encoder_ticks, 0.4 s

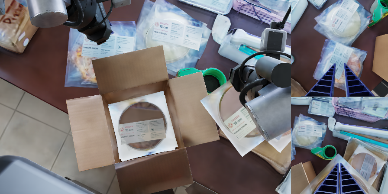R joints -81 -73 69 -105 -76 63 -50, 481 -218 248, 45 13 -89, 28 -96 1, 5. L joints -65 60 -58 -95 75 63 84, 467 144 173, 28 -29 -91, -71 -70 0, 21. Camera 192 -89 1004, 18 9 -98, 44 -90 0
1131,1212,2835,848,1181,2762,1484,5,1305,2727,1389,965,2901,2770,3005,21

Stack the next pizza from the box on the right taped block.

1217,1250,2763,1170,1022,2711,1024,0,1305,2727,1389,965,2901,2770,3005,20
